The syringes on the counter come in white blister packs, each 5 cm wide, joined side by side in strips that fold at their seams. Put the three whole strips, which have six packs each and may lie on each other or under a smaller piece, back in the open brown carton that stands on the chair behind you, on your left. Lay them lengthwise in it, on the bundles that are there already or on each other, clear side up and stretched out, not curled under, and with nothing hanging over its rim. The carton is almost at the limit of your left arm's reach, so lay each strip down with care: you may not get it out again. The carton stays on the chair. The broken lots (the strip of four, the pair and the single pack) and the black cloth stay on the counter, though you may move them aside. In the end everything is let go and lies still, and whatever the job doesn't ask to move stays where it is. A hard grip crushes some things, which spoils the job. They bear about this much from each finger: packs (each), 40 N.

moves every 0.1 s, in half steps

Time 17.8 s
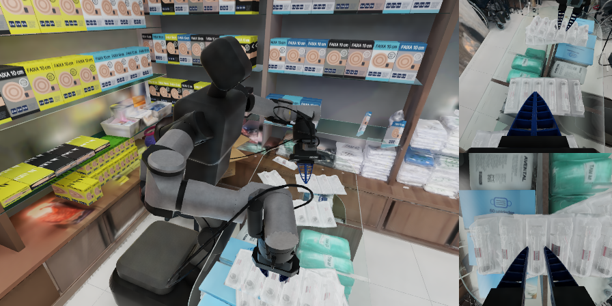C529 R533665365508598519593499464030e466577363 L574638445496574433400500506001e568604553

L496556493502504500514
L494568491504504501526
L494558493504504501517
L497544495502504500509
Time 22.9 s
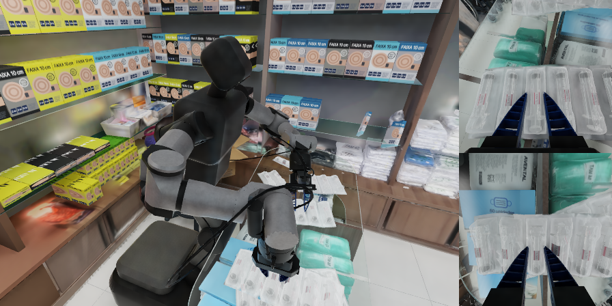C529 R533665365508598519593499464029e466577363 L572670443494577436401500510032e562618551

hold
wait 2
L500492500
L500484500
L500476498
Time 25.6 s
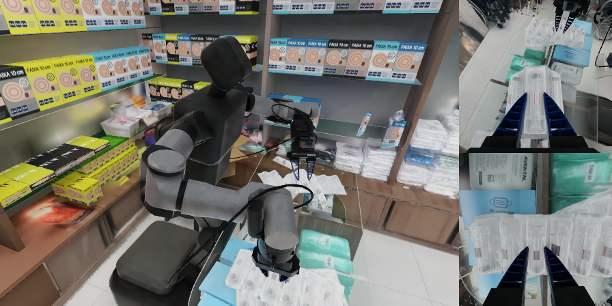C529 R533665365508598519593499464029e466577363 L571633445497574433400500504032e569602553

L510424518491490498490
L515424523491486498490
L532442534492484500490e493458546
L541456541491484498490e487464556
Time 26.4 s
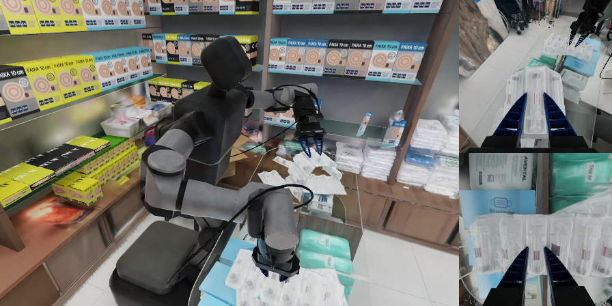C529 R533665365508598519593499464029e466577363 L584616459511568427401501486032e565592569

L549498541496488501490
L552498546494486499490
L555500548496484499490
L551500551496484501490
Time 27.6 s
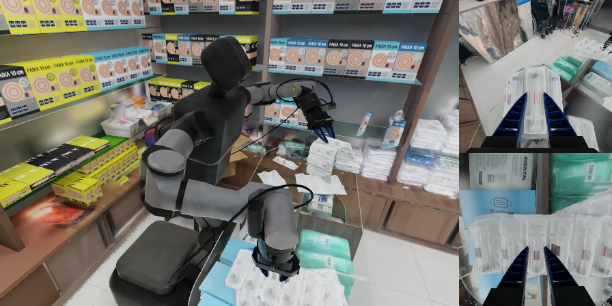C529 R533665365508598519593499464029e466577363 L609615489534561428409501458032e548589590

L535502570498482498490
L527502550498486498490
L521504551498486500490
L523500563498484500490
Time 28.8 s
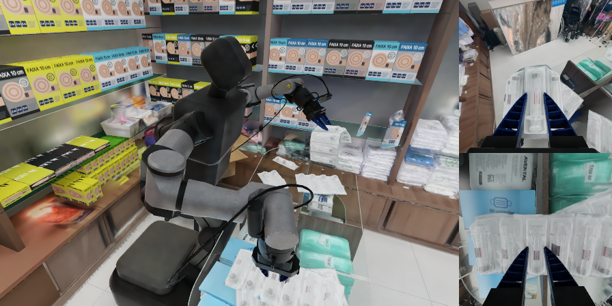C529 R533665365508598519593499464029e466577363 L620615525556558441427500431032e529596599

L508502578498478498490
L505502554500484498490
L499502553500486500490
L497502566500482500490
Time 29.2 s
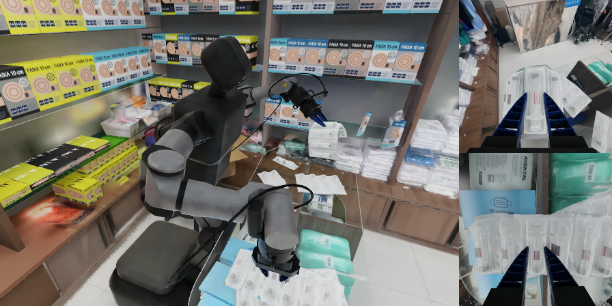C529 R533665365508598519593499464029e466577363 L620615537563557448436500423032e522599600

L498504578500478500490
L497502554500484500490e473524499
L495502554498484498490e473524497
L493500565498482498490
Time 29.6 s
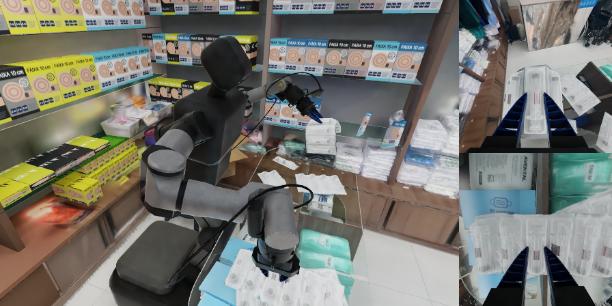C529 R533665365508598519593499464029e466577363 L619616550569557456446500416032e516603600

L491504577500478498490
L493502555500484500490
L489504553500484500490
L485504564500480498490
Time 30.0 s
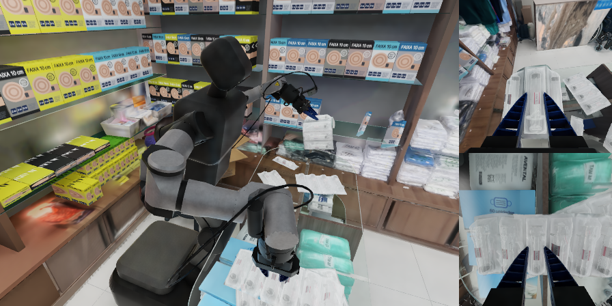C529 R533665365508598519593499464029e466577363 L617616562575556465457500410032e509606600

L481506575500476500490
L487504554500482500490
L484502552500482500490
L476504562500480500490
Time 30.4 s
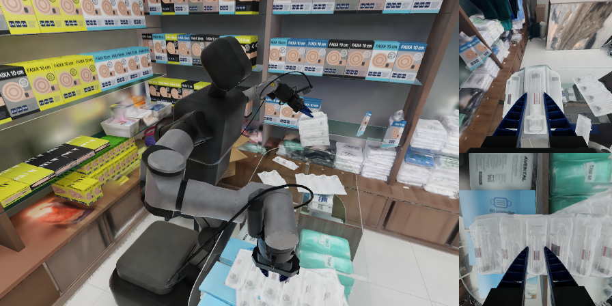C529 R533665365508598519593499464029e466577363 L614617574579556475470500405032e502608599

L472506573500476500490
L480506551500482500490
L480506549500482500490
L474506561500478500490
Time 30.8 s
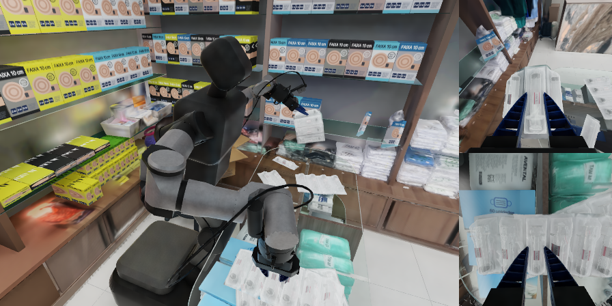C529 R533665365508598519593499464029e466577363 L609618585582556487484500401031e496610598

L468508572500474500490
L476506550500482500490
L473510548500482500490
L469512557500478500490
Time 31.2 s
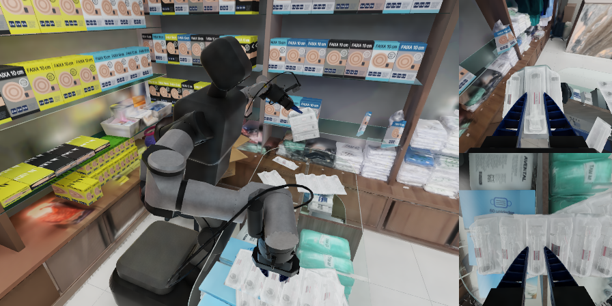C529 R533665365508598519593499464029e466577363 L604619597583556499499499400031e490612596

L463516567500474502490
L474510544500484502490
L474512542500482502490
L469518556500476502490
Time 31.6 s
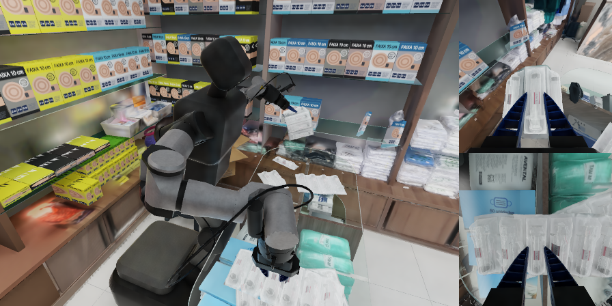C529 R533665365508598519593499464029e466577363 L598622607582556511514500401031e485613594

L460524563500474502490
L474514540500484500490
L473514538498484500490
L465518550498478502490e475498489
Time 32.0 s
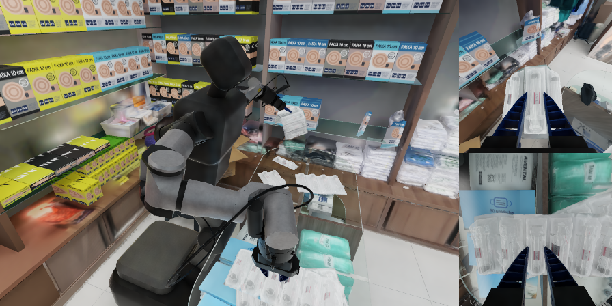C529 R533665365508598519593499464029e466577363 L592625616579557522528499404031e481615591

L458524562500472502490e473500487
L474516540500482502490
L472520534498484502490
L463524547498478502490
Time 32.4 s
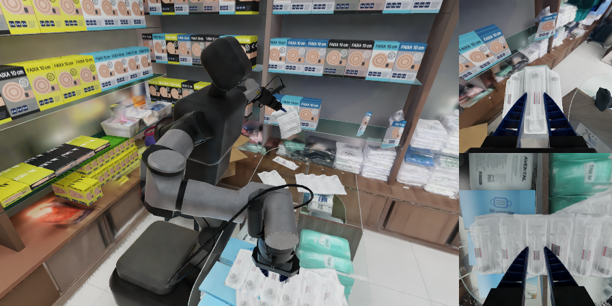C529 R533665365508598519593499464029e466577363 L586628625575558533542499409031e477615589

L451532557499474504490
L470520535498484502490
L468520533498482502490
L458526543498476502490
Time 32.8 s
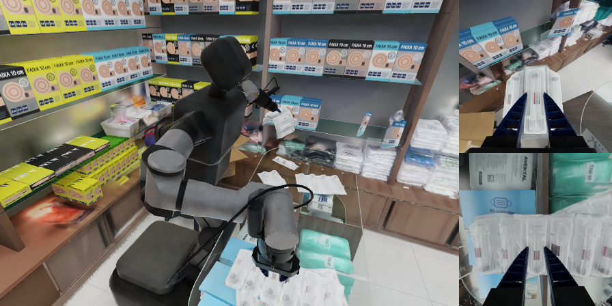C529 R533665365508598519593499464029e466577363 L578633634568559544555499416031e475617587

L449532549499474504490
L470520531498484502490e487494495
L470520531498484502490e487494495
L456526542498478502490
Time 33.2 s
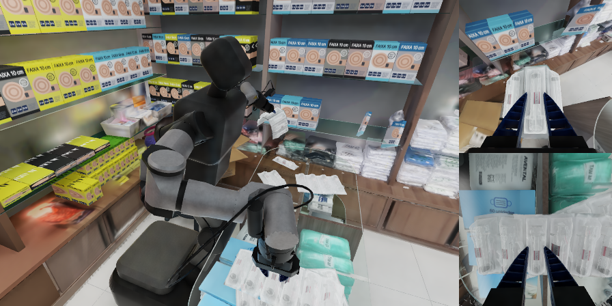C529 R533665365508598519593499464029e466577363 L571637642560560552566499425031e472617585

L445534550496474503490
L465522530498484502490
L467520527498484502490
L454524536496478503490
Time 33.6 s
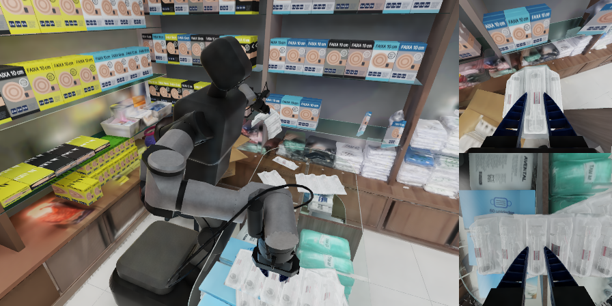C529 R533665365508598519593499464029e466577363 L563641649551562559576499435031e471619583

L442532545496472503490e491498496
L465520528498484502490e490492500
L462520524498484502490
L449522531496478503490
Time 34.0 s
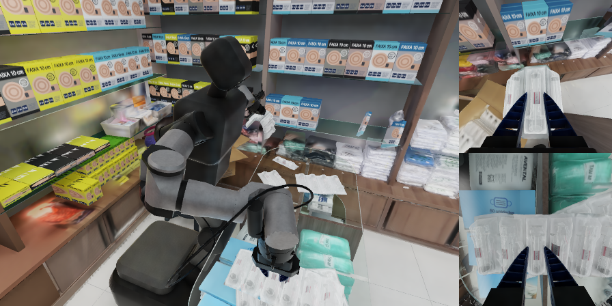C529 R533665365508598519593499464029e466577363 L554645655542563565585499447031e470619582

L436528538495472503490
L436524536496472503490
L436524534496472503490
L436526534496474501490e489494496
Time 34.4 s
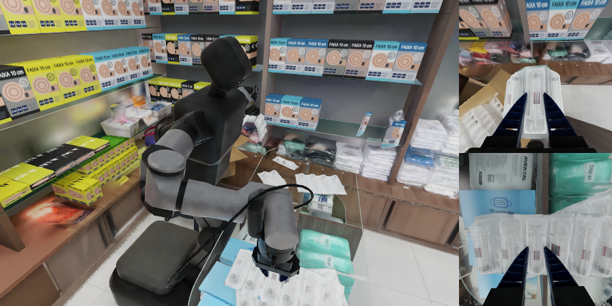C529 R533665365508598519593499464029e466577363 L542650662528566570593498465031e470620581

L434524534496474501490e491494498
L429526531496472503490
L431524531496472503490
L432524528496474501490
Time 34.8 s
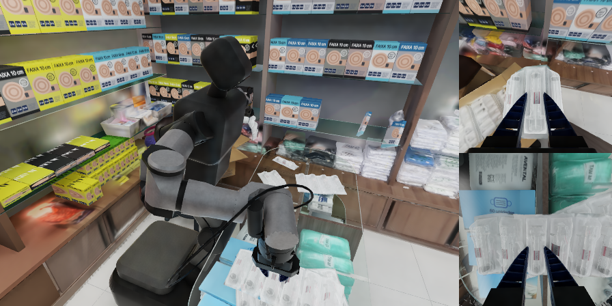C529 R533665365508598519593499464029e466577363 L528655669514568572598499483031e469620580

L430522527496472501490
L429524523494472501490
L431522520494474501490
L428522519496472501490e511516494
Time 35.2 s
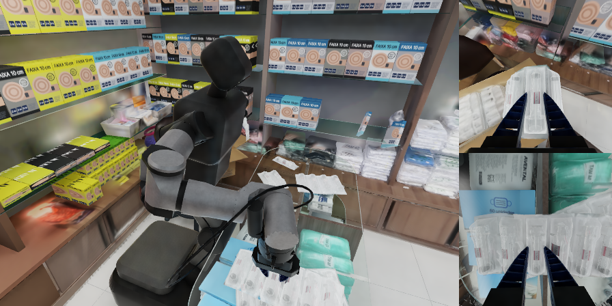C529 R533665365508598519593499464029e466577363 L514659673499570571600499502031e469621580

L430522519496472501490e515520495
L431524514494472499490
L427522513494472499490
L429520513496474499490
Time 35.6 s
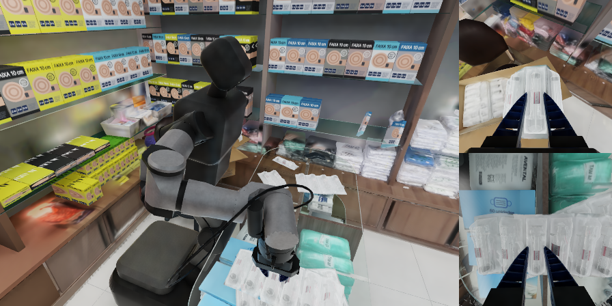C529 R533665365508598519593499464029e466577363 L500664676486573567598499522031e471623579

L429520513496474499490
L435520513496476499490
L443516512496478499490e515506505
L455512509496482501490e515508505
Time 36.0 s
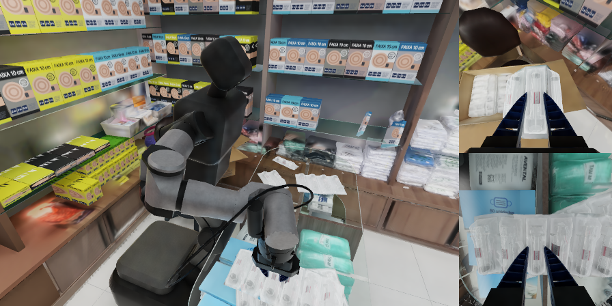C529 R533665365508598519593499464029e466577363 L488667678476575562593499537031e473623580

L476508505498490500490
L482506504498494500490
L476508503498492500490
L476506505498492500490
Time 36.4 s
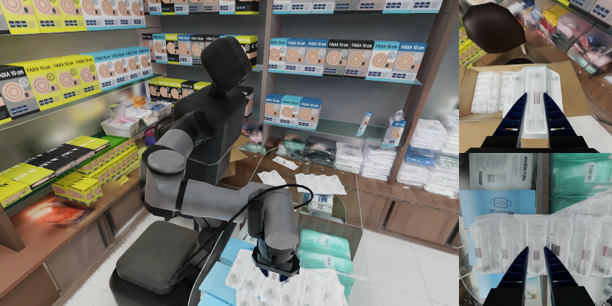C529 R533665365508598519593499464029e466577363 L484669679473576559591500542031e474623581

L480504504500492500490
L484502503500494500490
L484504503500496500490
L486504503500496500490
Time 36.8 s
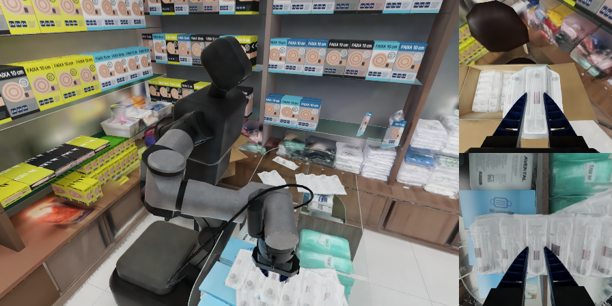C529 R533665365508598519593499464029e466577363 L481669679471576558589499546031e474623582

L486504503498494500490
L486502503
L490500502
L494502501
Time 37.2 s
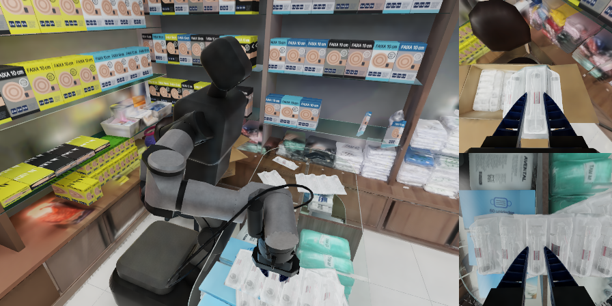C529 R533665365508598519593499464029e466577363 L480670680470577556588500548031e475623582

L496502501
L496500501
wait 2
R507490523500498500490 L476518493
R516480546500496500490 L456538483
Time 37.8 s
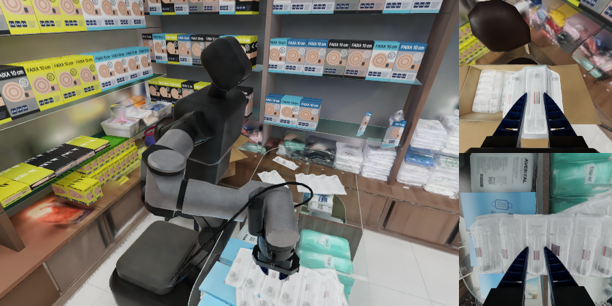C529 R534664368508598519593500464029e467578363 L477672679470577557588499547031e473623581

R523482561500492500490 L442550475
R527490564500492500490 L448544478500502500490
R528494566502492498490 L448544478
R528496566502490498490 L444548477
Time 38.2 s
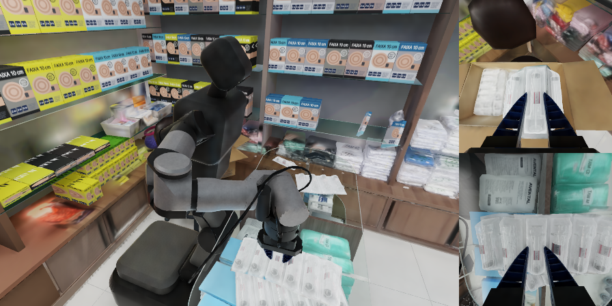C529 R538662380507598520595500468029e471579363 L467681675470576557588499547031e468626573

R525496562500492500490 L446548476500502500490
R526496564500492500490e535500503 L444548475
R526496566500492498490e538496504 L444548475e492514469
R526496566500490498490 L446548476498502502490e495512475
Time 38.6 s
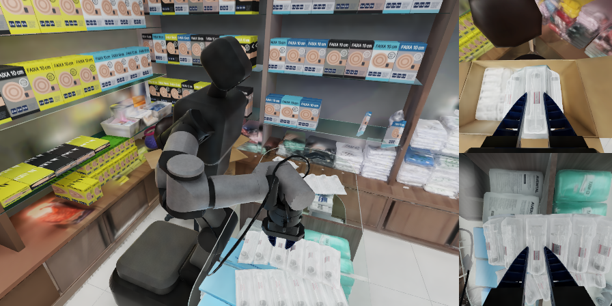C529 R543662392505598520596500472029e478581364 L456690671471576558589500545031e465628567

R526498566502490498490 L450550478
R526498564502492500490 L450550476
R526498564500492500490 L450552476
R528498566500492498490e550496514 L450552476
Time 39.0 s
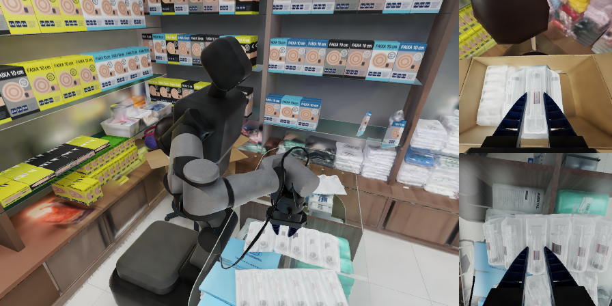C529 R547663405504598520597500477029e487585366 L446700667471576558590500545031e464630564

R526498566500492498490e550490514 L445546473
R525498562500492500490 L441538469
R526498564500490500490 L434530469
R525500562500492498490 L434526469
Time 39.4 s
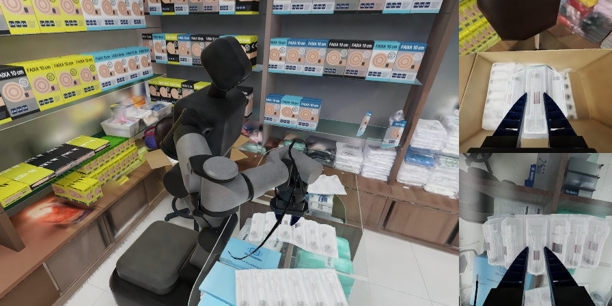C529 R552663418503598520598500482029e496585370 L434707662472576558590500544031e462629561

R525502562500492498490e550490524 L434522467
R523502563500492500490e550484526 L432520465
R517498535 L456512476e483484497
R518498539500496498490 L471524479e492490502
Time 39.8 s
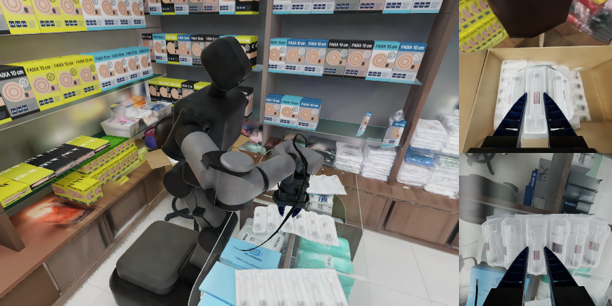C529 R556664428503598520599500486029e505584374 L424710657471576558589500545031e459627560

R521502551500496500490 L477540478
R523502561502492500490e546488533 L491554475
R520502549e539480529 L512554481
R517500535498496498490 L525544493
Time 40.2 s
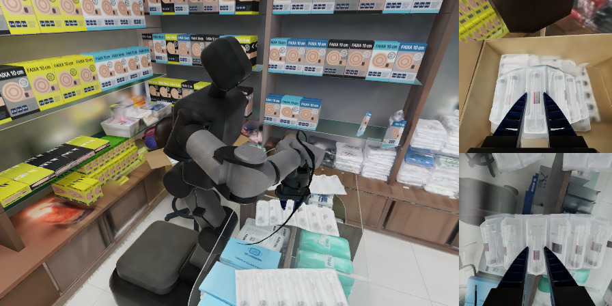C529 R559664438502598521599500490029e512583380 L423719654471576558589500545031e462629562

R510498520 L513524495
R510498516 L509522494
R510500518500498500490 L509522496
R508500521e517480515 L511526494
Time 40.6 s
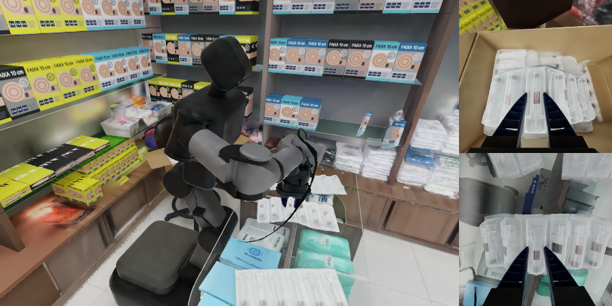C529 R561665442501598521600500491029e516583383 L425723653471576558589500545031e465630564

R508498517e515474511 L509520496
R508496511 L507516496
R507498513 L507514496
R507498513500498500490 L507514496
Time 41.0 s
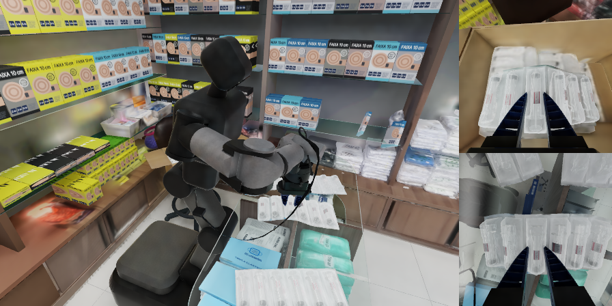C529 R562665444501598520600500492029e518580385 L426726653471576558589500545031e467631566

R507498513 L507516496
R506498511 L507514496
R503498505e505484505 L505510497
Re502484502 L504504499
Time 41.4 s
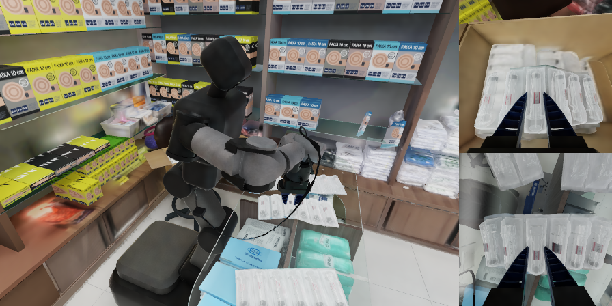C529 R562665446501598521600501493029e519580386 L426728652471576558589500545031e469631567

R504498497 L502502500
hold
hold
hold
hold
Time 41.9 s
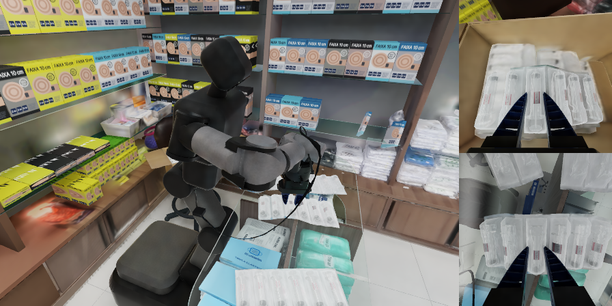C529 R562665446501598520600500493029e519579386 L426728652471576558589500545031e469631567

R502514500 L502502500500500500514
R502528500 L500502500500500500513
R498534500 L500500500500500498511
R495530503
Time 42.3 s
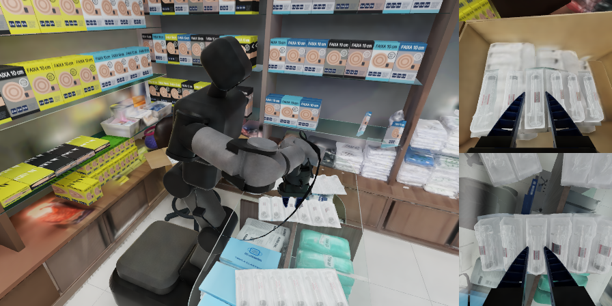C529 R563669445502598520600500492029e520581387 L427728652472577558589499545043e469631568

R496518503500498500515
R496508503502498500515
R498502500502500500512
hold
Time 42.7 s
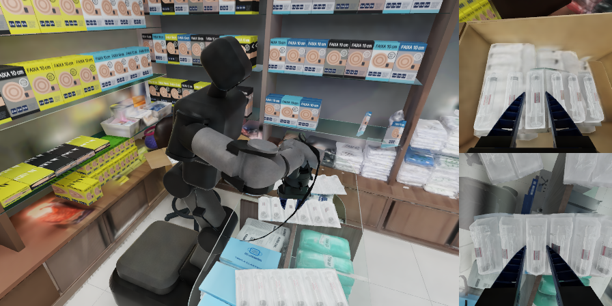C529 R563671446502598521600499493042e519582386 L427728652472577558589499545043e469631568

hold
hold
hold
R494460489 L501474506
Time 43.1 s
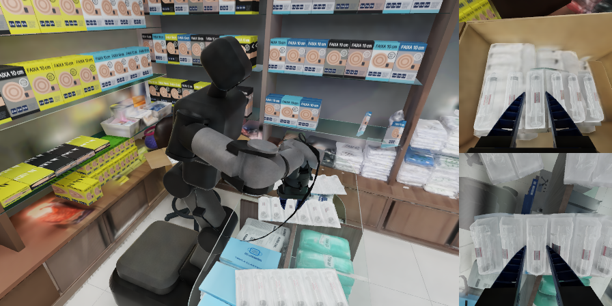C529 R562670445501598521600500493042e519581386 L427728652472577557589500545043e468631567

R491416477 L504448511
R493424455 L506430519
R489456439 L512432520
R481486430498498500500 L524440519
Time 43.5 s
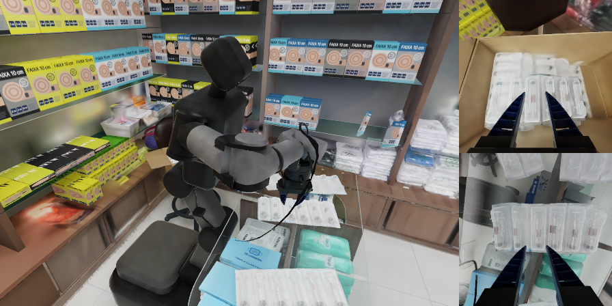C529 R560658436502598521600499493042e512574379 L429716655472577557589500545043e462630560

R482496432 L533444522
R478502431 L541450522
R477502427 L543450522
R479502429 L545452521
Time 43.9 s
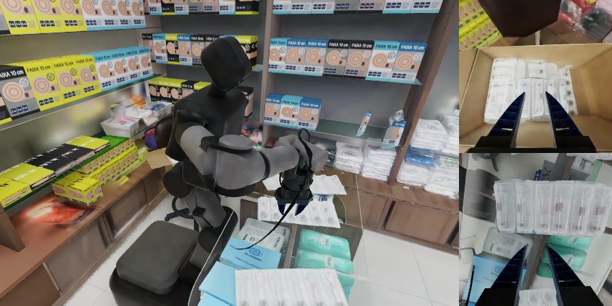C529 R555658422501598521600500494042e503573373 L438706659472577557589500545043e460629558

R480500433 L543452522
R480500433 L545454521e496492509
R480500431 L549456520502504502500
R481502430500500500500 L546466515
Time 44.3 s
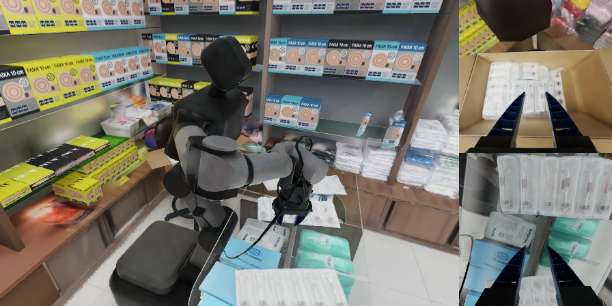C529 R551658409501598521600500495042e494571369 L447697662472577558590500544043e460628559

R482502432 L541474510
R480500431 L538478508500504500500
R479500427 L540480508
R488500453 L526488505
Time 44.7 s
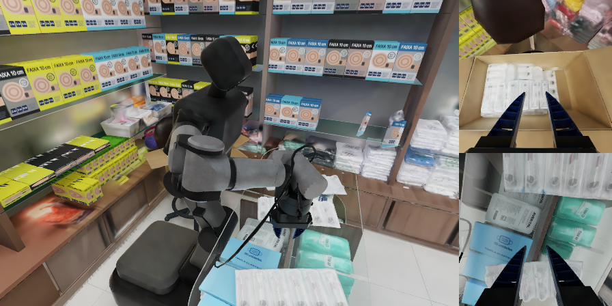C529 R548658396501598521600500495042e486570366 L453693664472577558591501542043e460628560

R489500455 L526488507502504498500
R483500446 L534486505
R479502429498500500500 L540480506500504500500
R480502431 L545480509500506500500
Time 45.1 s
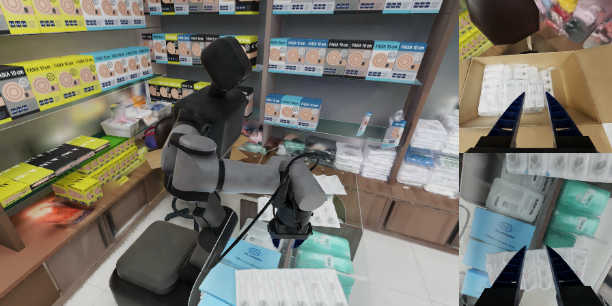C529 R545658385501598521600499497042e482569365 L460690665474577559592500540043e461628561

R480500431 L540480508e515510505
R478500431 L538482506502504500500e515512505
R481500437 L536482507
R482502444 L532484508500504500500
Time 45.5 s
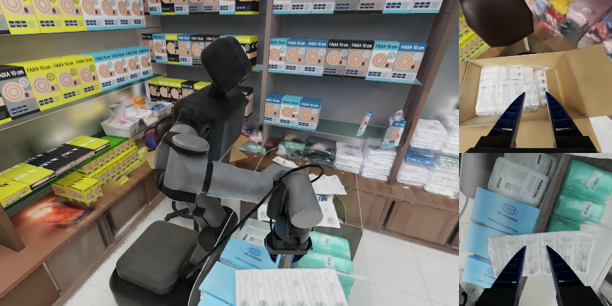C529 R541658372501598521600499497042e478568364 L466687666475576560593500538043e463629563

R486502454 L528486506
R490500471 L517492505
R491500477 L515494503
R492500479 L515494501
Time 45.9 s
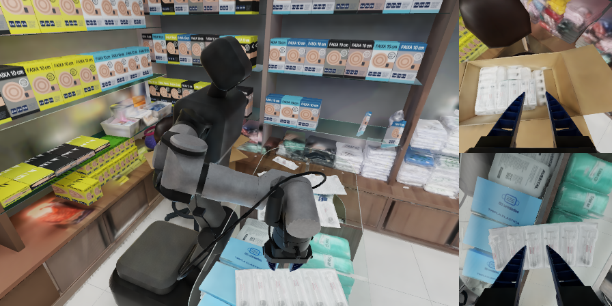C529 R539658367501598521600499496042e477569364 L469685666476577560593501537043e464629564

R491500477500500502500 L517492503502502498500
R494500481 L513494503
R497502484 L511496502
R496502489 L511496502
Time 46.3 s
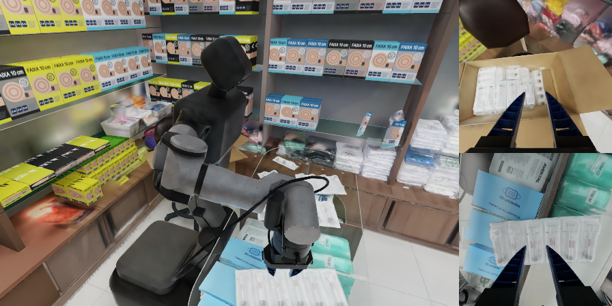C529 R538658363501598521600500496042e477569364 L471684667477577560593500536043e464629565

R494502489e500490502 L511496502
R493500487e500488502 L511496502500502500500
R497498486 L509496502
R500498492 L507496503
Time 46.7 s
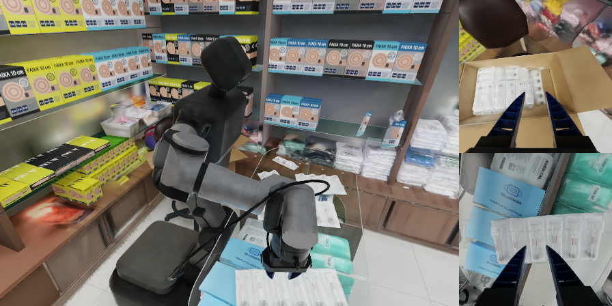C529 R537659361500598521600500496042e477568364 L473683667477577560593500536043e464629565

L504498501
hold
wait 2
L517496503500506500500e500500502
L557484507502520500500e503500504
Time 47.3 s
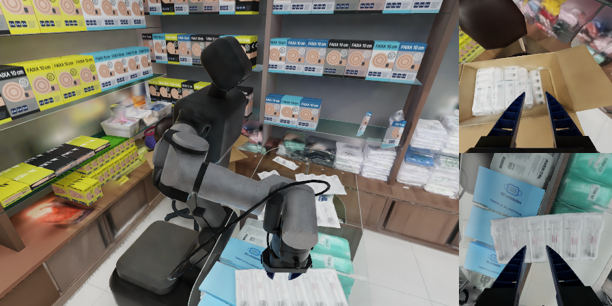C529 R537658361501598521600500496042e478568364 L476682667479576561595500532043e465629566

L610466510504538499500e506500509
L663448507506558499500e511500514
L705432492508574500500e514500518
L732416466512584500500e517498521
